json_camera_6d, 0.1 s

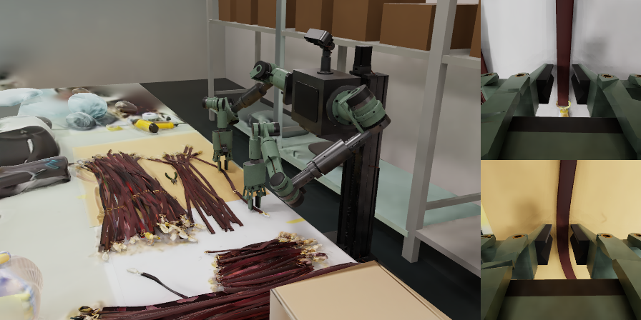R -90 38 2350, 0 94 33, -93 12 -34, 23. L 59 191 1935, 0 94 35, 84 -19 50, 23. Camera 864, 0 -94 -34
{"right": {"position": [-0.090, 0.038, 2.350], "rotation": [0.362, 0.305, -0.881, -0.932, 0.119, -0.342], "gripper": 0.023}, "left": {"position": [0.059, 0.191, 1.935], "rotation": [-0.535, -0.297, 0.791, 0.845, -0.187, 0.501], "gripper": 0.023}}

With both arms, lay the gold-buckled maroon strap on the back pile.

{"right": {"position": [-0.090, 0.042, 2.351], "rotation": [0.363, 0.305, -0.881, -0.932, 0.118, -0.343], "gripper": 0.025}, "left": {"position": [0.059, 0.195, 1.937], "rotation": [-0.533, -0.296, 0.793, 0.846, -0.191, 0.497], "gripper": 0.025}}
